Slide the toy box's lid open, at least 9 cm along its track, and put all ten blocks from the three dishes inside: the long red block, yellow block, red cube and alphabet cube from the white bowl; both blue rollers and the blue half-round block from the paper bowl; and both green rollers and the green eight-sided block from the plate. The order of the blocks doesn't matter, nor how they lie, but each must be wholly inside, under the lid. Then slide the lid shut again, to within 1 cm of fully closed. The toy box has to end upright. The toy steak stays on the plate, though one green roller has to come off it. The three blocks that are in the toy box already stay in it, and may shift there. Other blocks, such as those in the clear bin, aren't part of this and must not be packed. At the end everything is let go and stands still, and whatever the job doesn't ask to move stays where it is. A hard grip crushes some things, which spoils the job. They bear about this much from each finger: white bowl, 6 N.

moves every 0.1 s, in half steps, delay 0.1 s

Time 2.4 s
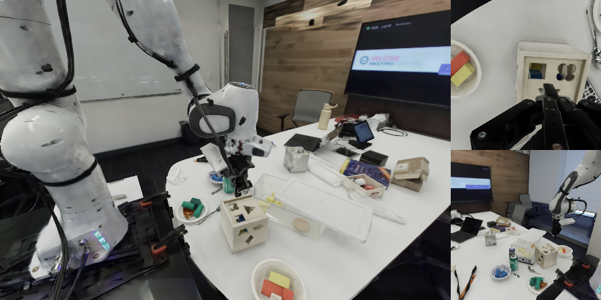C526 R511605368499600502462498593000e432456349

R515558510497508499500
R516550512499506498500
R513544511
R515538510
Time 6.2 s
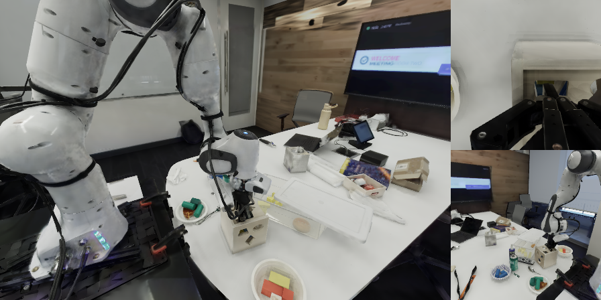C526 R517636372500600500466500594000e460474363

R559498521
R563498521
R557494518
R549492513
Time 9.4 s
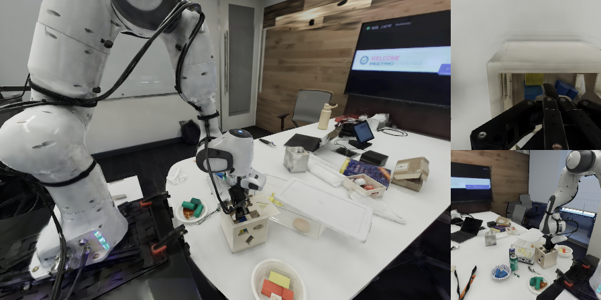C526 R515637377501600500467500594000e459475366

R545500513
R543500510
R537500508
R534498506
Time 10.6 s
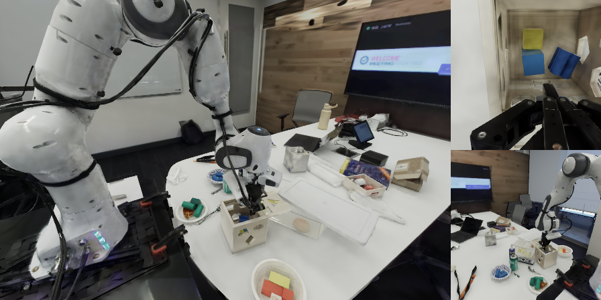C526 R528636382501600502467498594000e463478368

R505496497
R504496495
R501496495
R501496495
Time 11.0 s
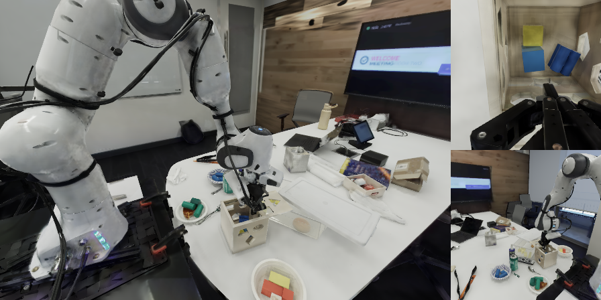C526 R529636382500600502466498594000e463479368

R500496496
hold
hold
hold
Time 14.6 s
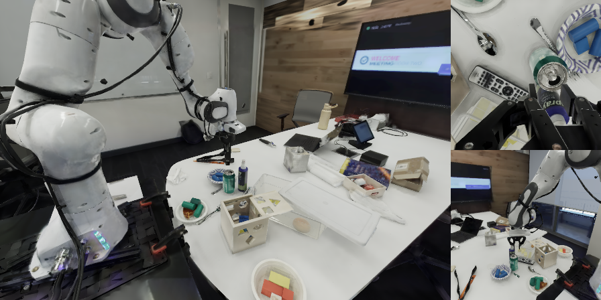C526 R503616447501600500499500600034e437473389

R466534594501514502500
R464542597502514503500
R464550597502516503500
R476542570502512503500
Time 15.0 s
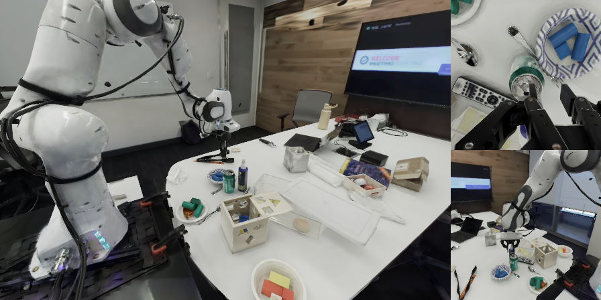C526 R498619459502600499505501600034e435477395

R476548567503512505500
R475554568503514505500
R472558572503516505500
R476550562503512505500
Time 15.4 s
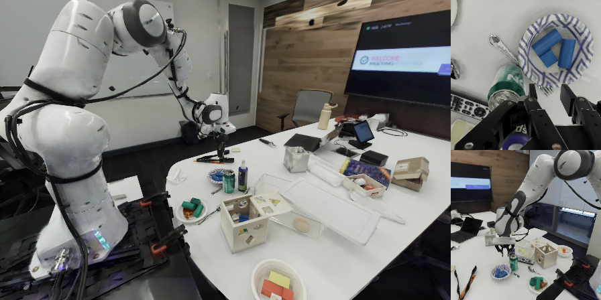C526 R495625468502600498511501599034e435483401

R476548558503510505500
R479544552503510505500
R481538546504510507500
R480534542504510507500
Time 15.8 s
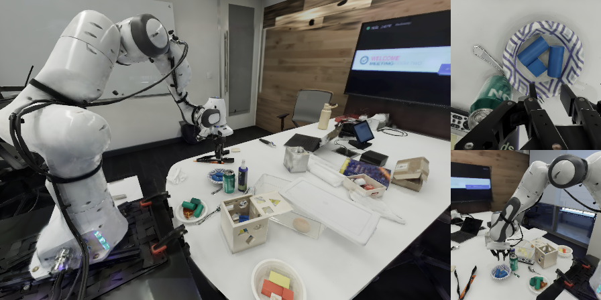C526 R493631474502600498515502599034e434489406

R482530536504508507500
R484526532504506507500
R484522528506506506500
R483522526506506506500
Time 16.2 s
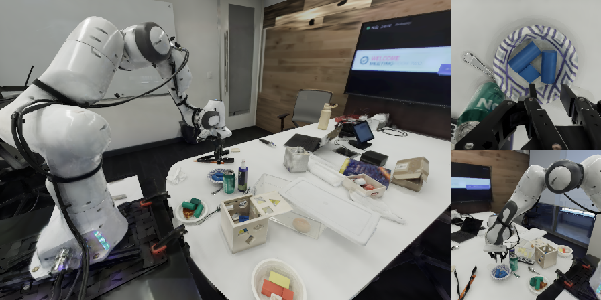C526 R492634477502600498517502599034e434493408

R483520526503506505500
R483520526503506505500
R484516523503504505500
R487514517503504505500
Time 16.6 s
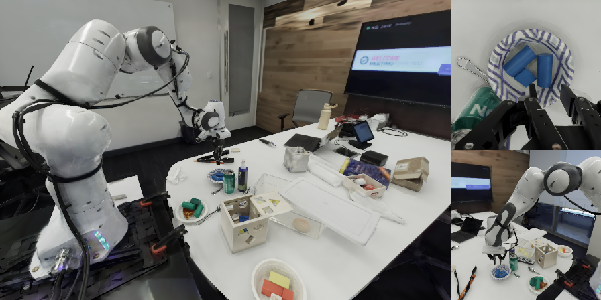C526 R491636480502600498518501598034e434494409

R488510512503504505500
R491508508504504507500
R491506508504502507500
R491506508504502507500
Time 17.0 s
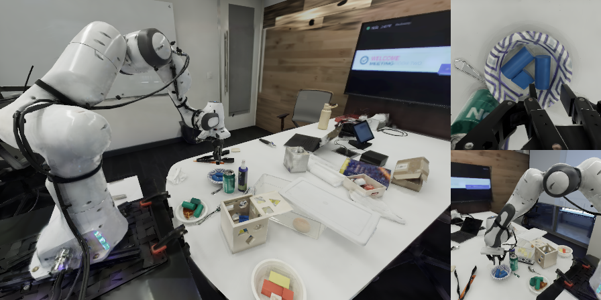C526 R490636480502600498519501598034e434495410

R492506507503502505500
R494506506
R497504502
hold
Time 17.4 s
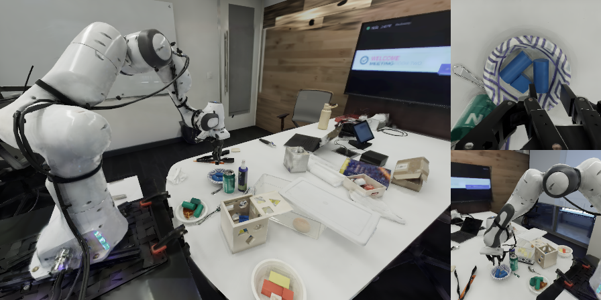C526 R489637481500600499521501598034e434496410

hold
hold
hold
hold
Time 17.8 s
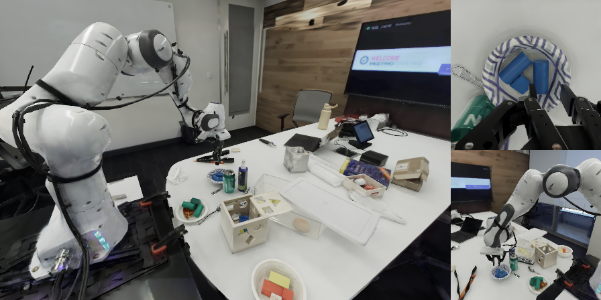C526 R490637481500600500520501598034e435496410

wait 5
R507526505500496500505
R514554513500490500505
R517560513502490499505
R517576513502494499500
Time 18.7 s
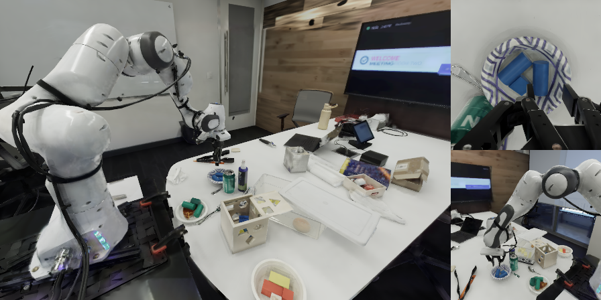C526 R490641481499600499517501598039e436499411

R516578512
R512572512
R509562511
R509552511
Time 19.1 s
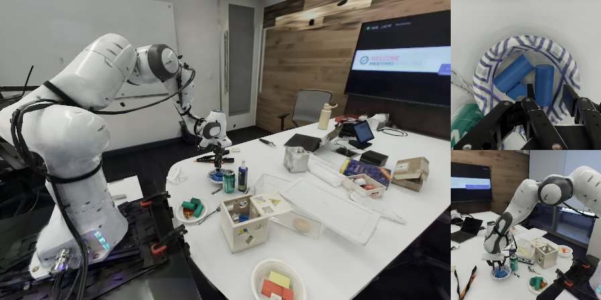C526 R490650481498600499516502599039e438506413

R509536511
R509530511
R508526509
R507524508
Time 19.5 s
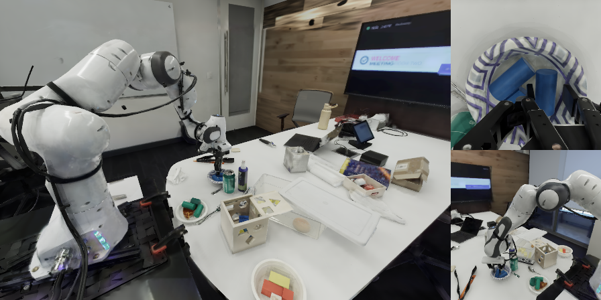C526 R490655481499600499516502599039e439509414

R507526508
R506528506
R507528505
R508524507
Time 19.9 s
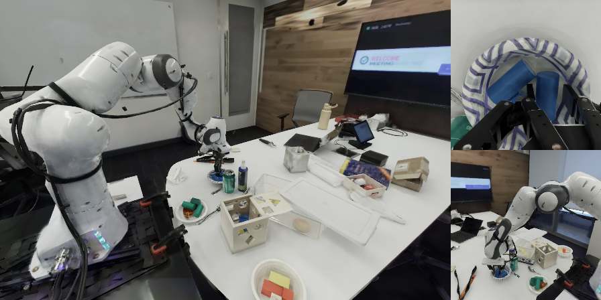C526 R490657481499600499516501599039e439511415

R507518508
R507514508
R505510509
R504508507
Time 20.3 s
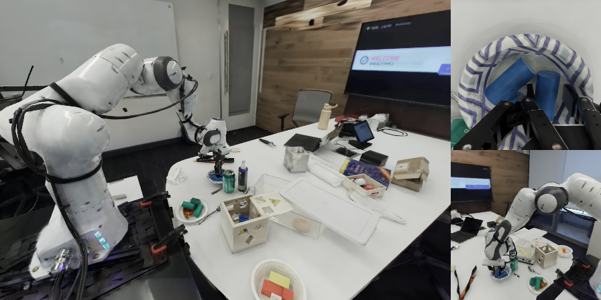C526 R490659481499600499516502599039e439513415

R504508507
R505508504
R504506502
R504504502
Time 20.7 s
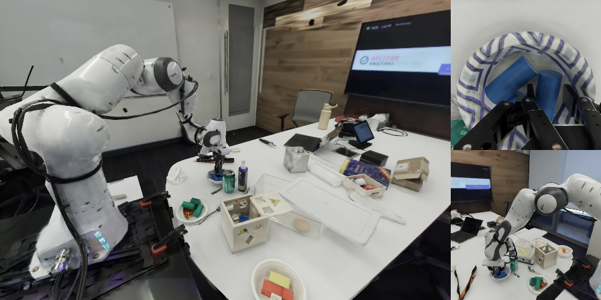C526 R491659482499600500516500599039e439513415

hold
hold
hold
hold
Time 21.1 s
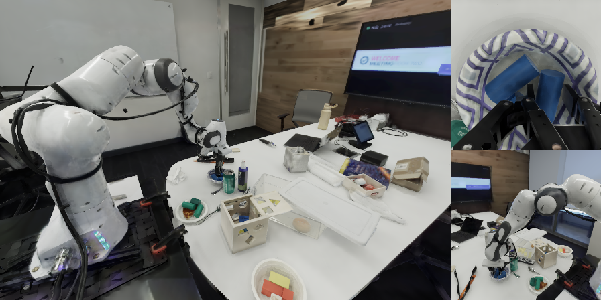C526 R491660482500600500516500599039e440514415

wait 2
R499498498500498500461
R499498498500498500461
R499498498500500500465
R499500498498500501472
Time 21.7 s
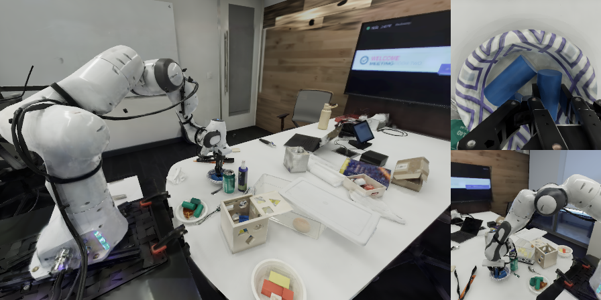C526 R491660482500600500515500599028e440513415

R499500498498500501473
R499500498500500500473
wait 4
R498454497
R498408497
R499366487500492500490
R498334473499486503490
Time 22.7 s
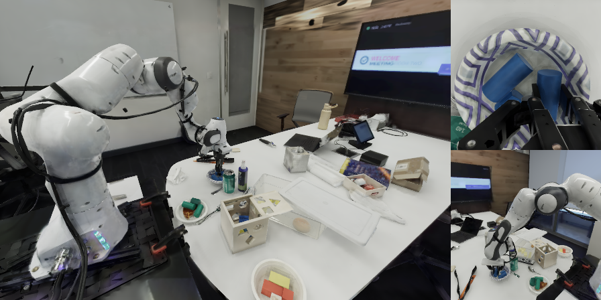C526 R492654485500600503515497599028e439509413

R499326443498480504490
R497370439495484503490
R498378420495482503490
R500400405498474504490
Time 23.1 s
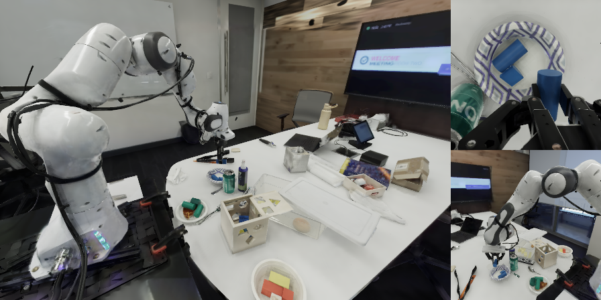C526 R494633482498600505507496600028e438494407

R503406390498466504490
R506422379500460504490
R505434377501458506490
R499450394501464506490
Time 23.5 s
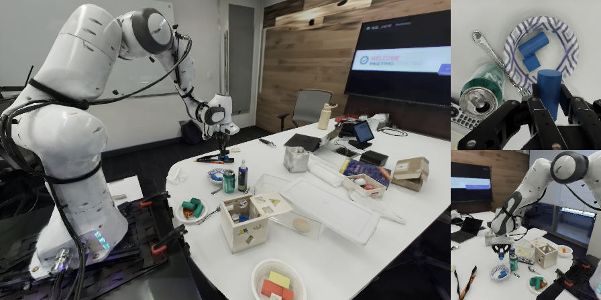C526 R497623469495600505490494599028e440483398

R499464399503464505490
R499474399503464505490
R501482398505464504490
R506484395505466504490
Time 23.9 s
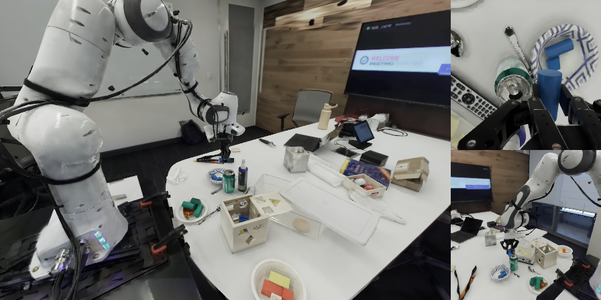C526 R499620455491599506473492596028e443477389

R508486394506466503490
R508486394506466503490
R502486425505476501490
R501486426505478501490
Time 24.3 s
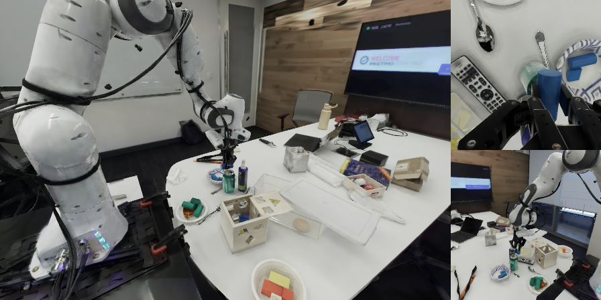C526 R502621440487599506457489590028e446474382

R502488425508476502490
R504488412508470502490
R503488429505478501490
R506488423505478501490
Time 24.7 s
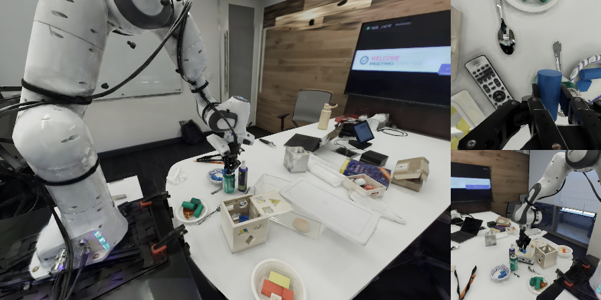C526 R504621429485599507446486583028e448472377

R503488422506476503490
R504488412506470503490
R501488430505478504490
R501486426505478504490
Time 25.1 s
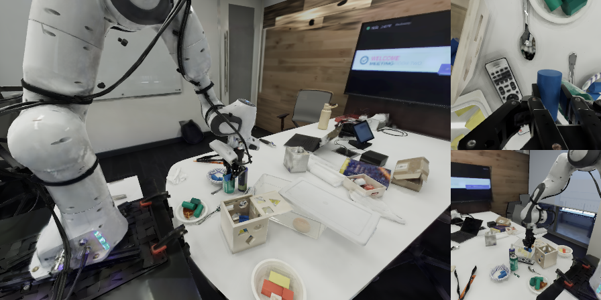C526 R507621418483598508436483575028e450470372

R500486424506474506490
R502486411506470506490
R498486429503478505490
R501486426503478505490
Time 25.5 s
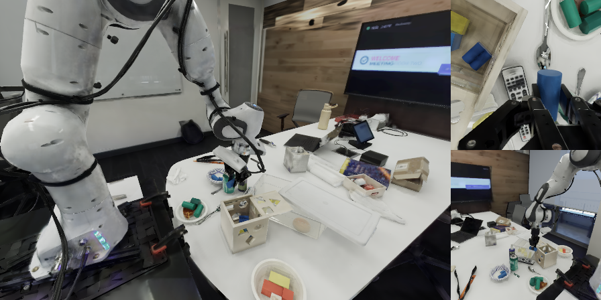C526 R509622407480598508427480566028e452470368

R500486421503474505490
R504486415503470505490
R502486425502476503490
R503486429500478504490
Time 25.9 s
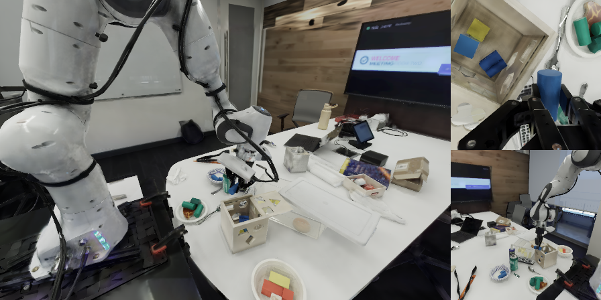C526 R511622398477597509421476556028e454469364

R499486436499480503490
R498486441498482504490
R499486447497484502490
R500486452497486502490
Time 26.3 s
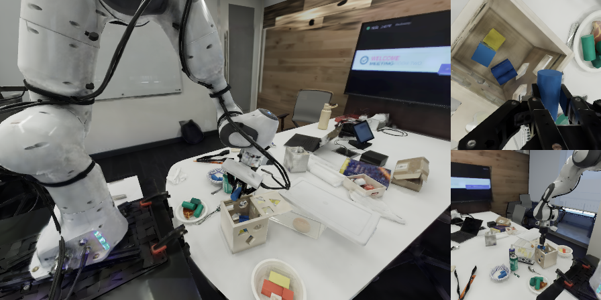C526 R512622391475596508416474549028e455469361

R499486459497488502490
R498486462497490502490
R499486463497490502490
R499486463497492502490
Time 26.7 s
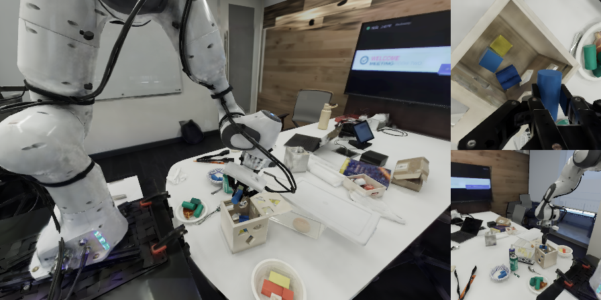C526 R512622387474596508414473544028e455469360

R499486463497492502490
R501486469497494502490
R499486475497496502490
R498486480
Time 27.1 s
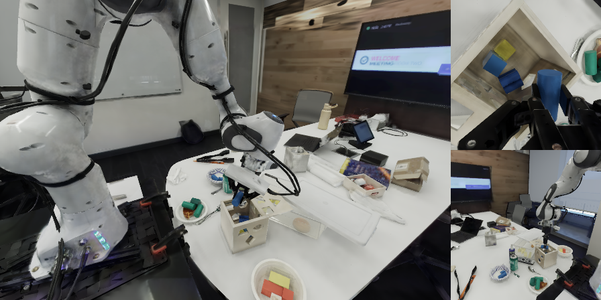C526 R513622385473596508413473542028e456469359

R497486483
R498486485
R498486485
R499486487
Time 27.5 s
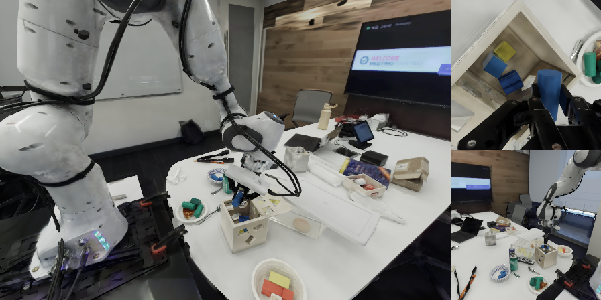C526 R512622384473596507413472541028e455469358

R499490491
R498494497
hold
R497502502
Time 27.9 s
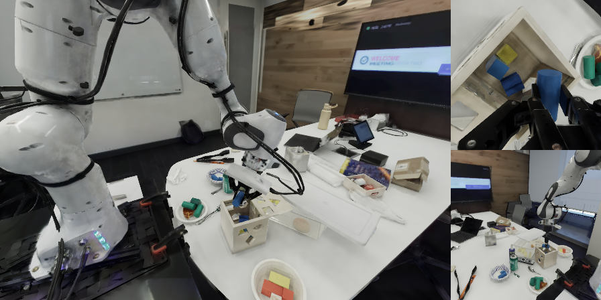C526 R513620383473596506413473541028e455468358

R497504502
R497504502
R498504501
hold
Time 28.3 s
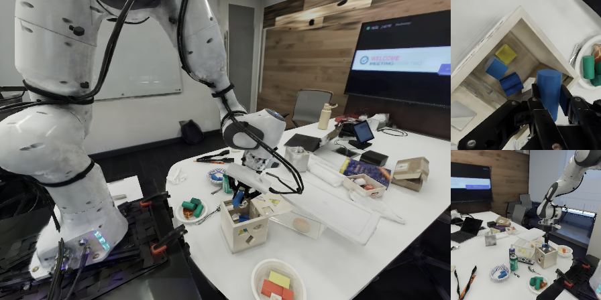C526 R512620383472596506413473541028e454468358

hold
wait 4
R493506504511502507490
R485508506522504517490
R483518507525504520490
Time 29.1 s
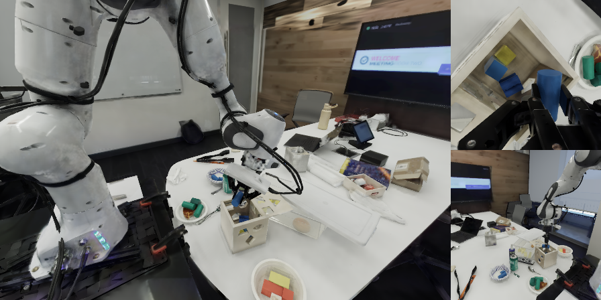C526 R511620383471595507414470542028e455469358

R491528508524502518490
R502552511520500511490
R507574519516500507490
R506592522513500506490
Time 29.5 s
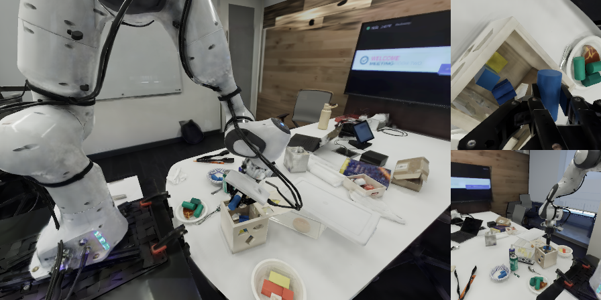C526 R509624381464592514417462541028e459472357

R510604522511500503490
R512582521510498501490
R511578519510500501490
R513568518512500500490
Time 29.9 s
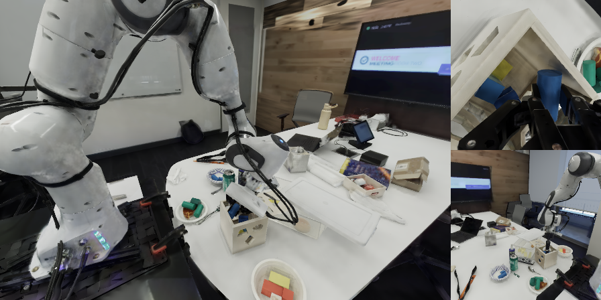C526 R508636381463592513418461541028e466478358

R513562518511500498490
R514556515511500498490
R512550516511502498490
R512536516511502498490
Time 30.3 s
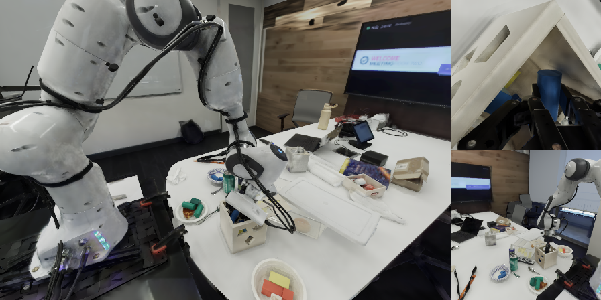C526 R508643381463592513417461541027e470483359

R512530516511502498490
R510528517511500498490
R510526517511500498490
R510528517511502498490
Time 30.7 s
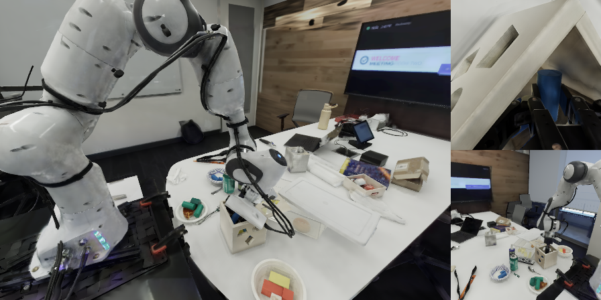C526 R508646381463592513417461540027e472486360

R509530516511502498490
R509532516511502498490
R509526516511502498490
R509522516509502499490
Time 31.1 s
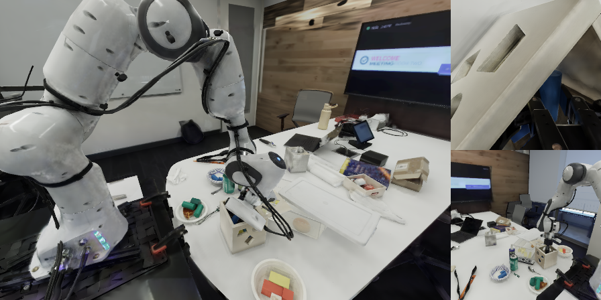C526 R508649381463592514417461541027e473487360

R508516518510500501490
R508512518511500498490
R508510518511500498490
R509508516511502498490
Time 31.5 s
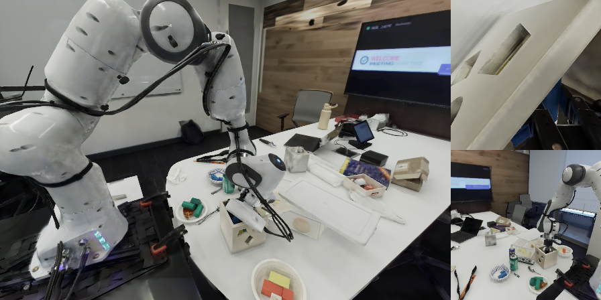C526 R508650382463592514417461540027e474488360

R509508511509502499490
R506508506
R505508504
R501508502
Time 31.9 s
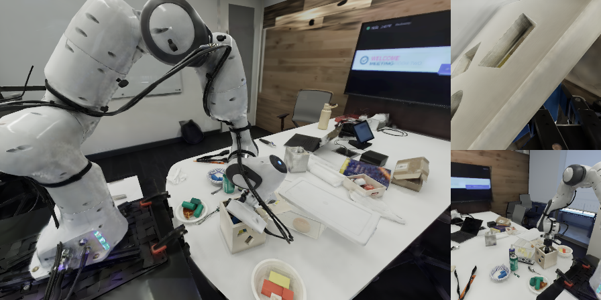C526 R509650383464591518418459539027e474489358

R501508502
R498508501
R498508501
R500504500498500501514
R500500500498500501508
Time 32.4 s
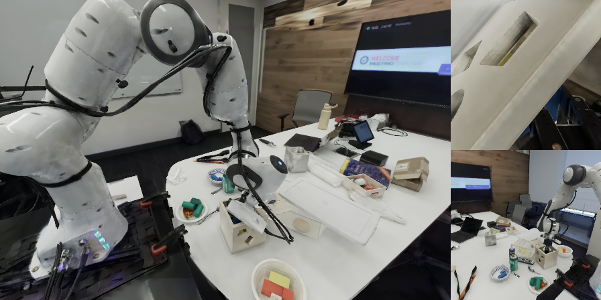C526 R509650383464591519418459539027e475489358

R500500500498500501508
hold
R490474494
R484444493
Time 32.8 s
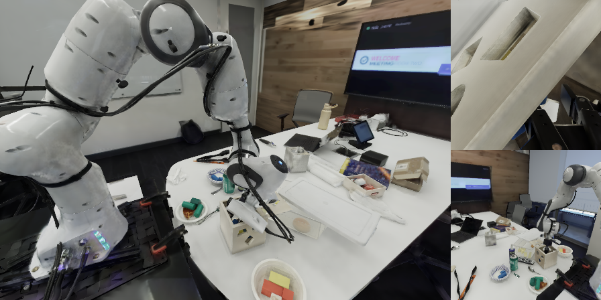C526 R509650384464591519417459539035e474488358

R484398493
R482354492
R479320491
R479348487
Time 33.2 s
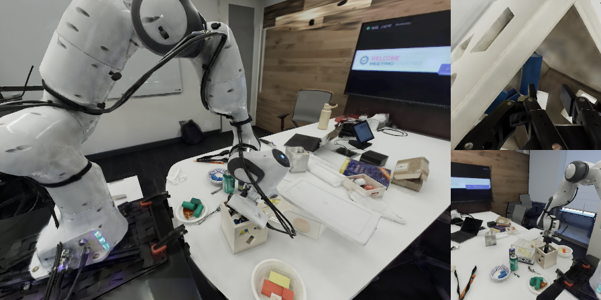C526 R511639385464591521417458538035e469482357

R471344487492500502500
R458372515492490498500
R450386545490482494500
R444418572490476490500
